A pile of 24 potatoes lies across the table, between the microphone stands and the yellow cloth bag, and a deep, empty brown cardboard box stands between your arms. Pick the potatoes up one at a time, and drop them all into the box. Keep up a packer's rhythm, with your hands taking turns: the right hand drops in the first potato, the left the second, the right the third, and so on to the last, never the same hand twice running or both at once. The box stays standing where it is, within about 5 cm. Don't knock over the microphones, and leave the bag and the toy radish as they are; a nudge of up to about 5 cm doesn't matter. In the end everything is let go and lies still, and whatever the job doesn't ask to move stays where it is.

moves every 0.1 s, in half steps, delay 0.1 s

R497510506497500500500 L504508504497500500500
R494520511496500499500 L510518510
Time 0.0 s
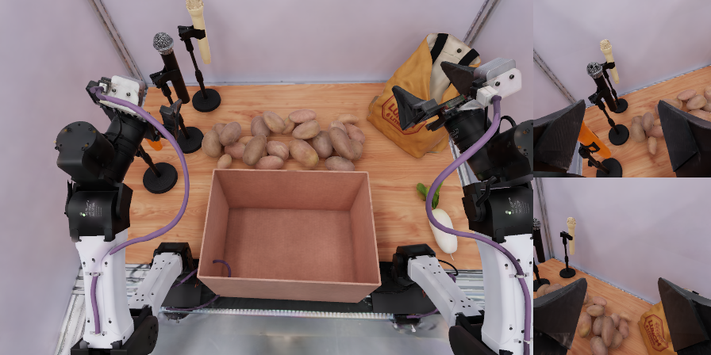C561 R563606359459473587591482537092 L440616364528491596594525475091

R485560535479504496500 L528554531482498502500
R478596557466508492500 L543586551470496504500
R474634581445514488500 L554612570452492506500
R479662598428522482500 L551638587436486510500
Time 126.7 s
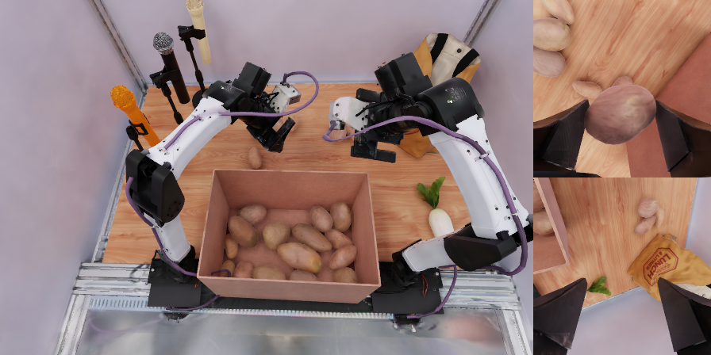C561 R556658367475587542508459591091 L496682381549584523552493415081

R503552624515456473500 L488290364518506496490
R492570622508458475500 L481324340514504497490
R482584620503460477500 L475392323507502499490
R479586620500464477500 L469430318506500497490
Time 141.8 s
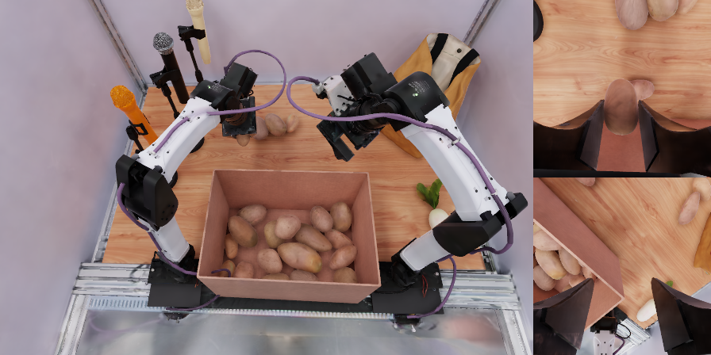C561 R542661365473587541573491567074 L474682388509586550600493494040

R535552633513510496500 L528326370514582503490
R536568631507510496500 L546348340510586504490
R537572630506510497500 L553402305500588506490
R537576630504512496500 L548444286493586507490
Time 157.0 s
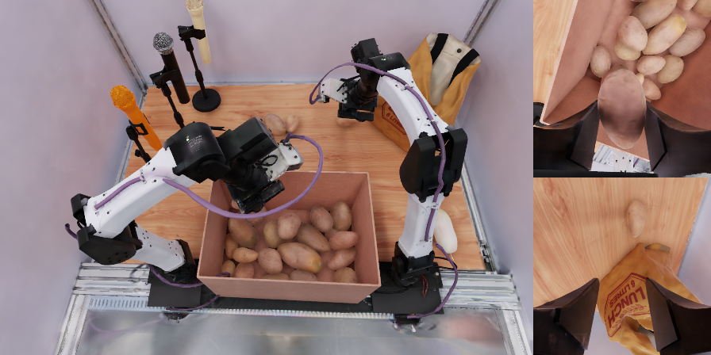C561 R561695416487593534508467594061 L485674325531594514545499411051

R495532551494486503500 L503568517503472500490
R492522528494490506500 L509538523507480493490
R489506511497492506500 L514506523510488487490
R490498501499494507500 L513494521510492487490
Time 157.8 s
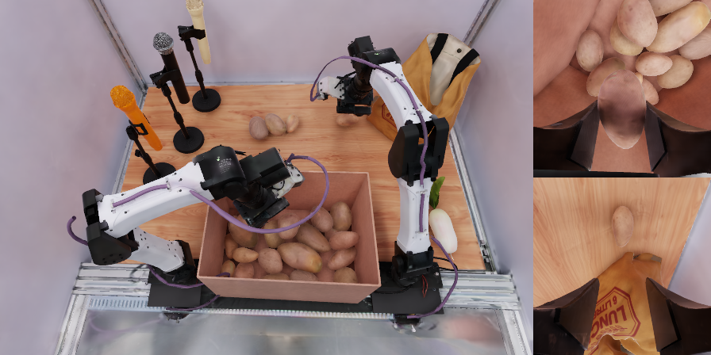C561 R561701423487594531503469595061 L485685325524596515553500415051

R492494500500496508500 L500488514507496493490
R493492501500498506500 L501492510504498496490
R496494501 L501496507
R496496501
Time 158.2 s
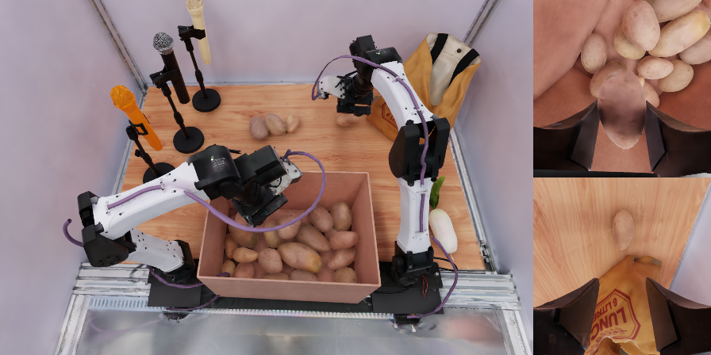C561 R560701423484594530503470595061 L485684326527594519555501417051

hold
R501506499
R501506499
R501506499
R500506500
R500506500
R500506500
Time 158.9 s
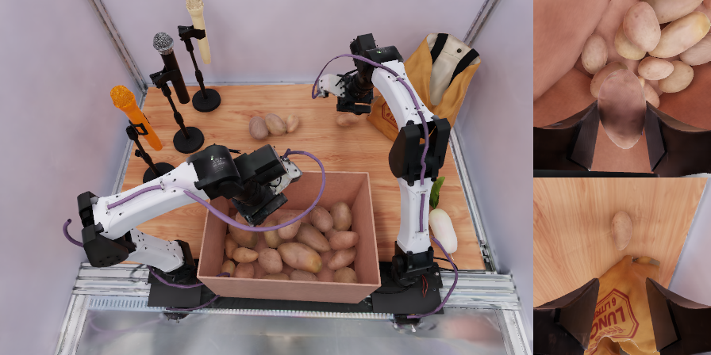C561 R560700423483594530503470595061 L485684327527594519555501417051

hold
hold
hold
hold
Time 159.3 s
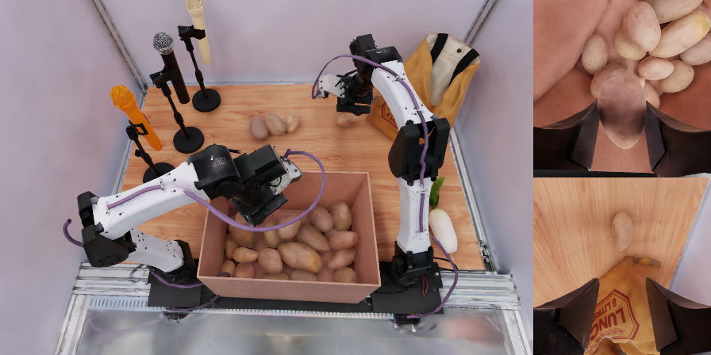C561 R560701423483594530503470595061 L485684327527594519555501416051

R500520506500502500500 L501500499500500500531
R497540511500506503500 L501500499500500500531
R494578525499508504500 L501500499500500500529
R489610537499510507500
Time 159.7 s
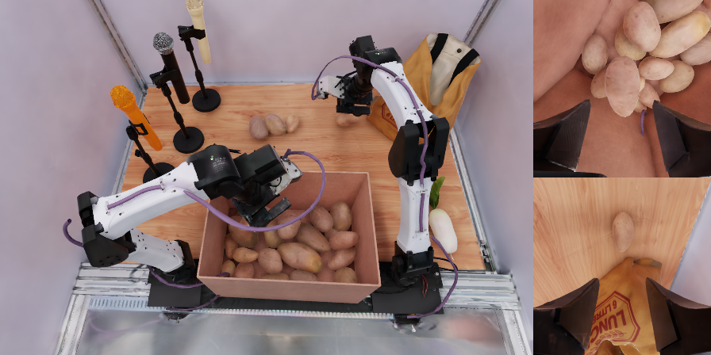C561 R560704423483594529503471596061 L485684327527594519555501416081

R489620545501510507500
R488618547503508506500
R489592545506506506500
R489568545511504506500
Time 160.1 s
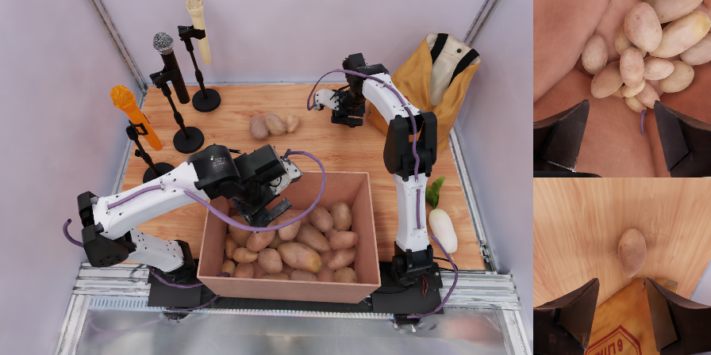C561 R559722427484595526506475597061 L485684327527594519555501416081

R490548535510504504500
R492536528509504506500
R493526521507504504500
R494520517504502504500
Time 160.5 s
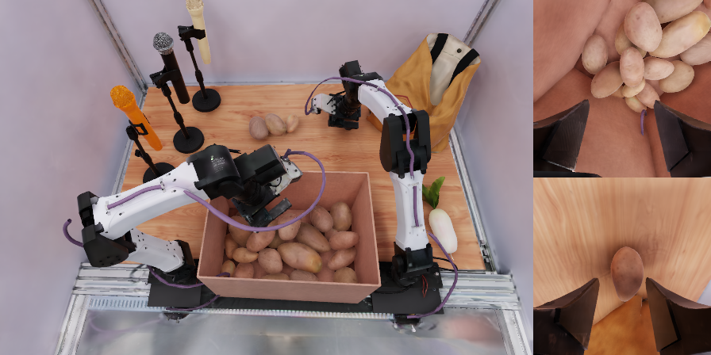C561 R558730431483594528507472596061 L485684327527594519555501416081

R496512510
R496510507
R496504507
R496502507
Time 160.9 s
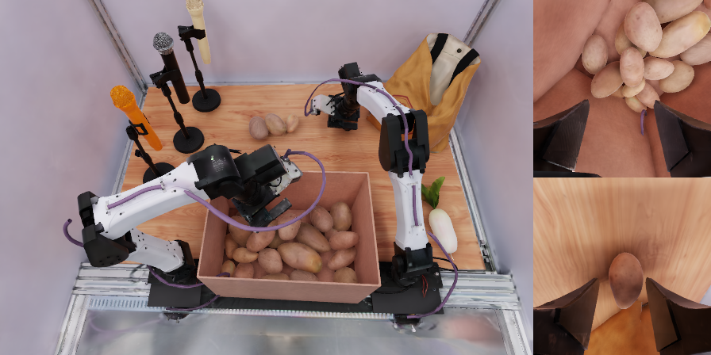C561 R558732432483594529507472596061 L485684327527594519555501416081

R496500507
R496500507
R497500506
R497502503
hold
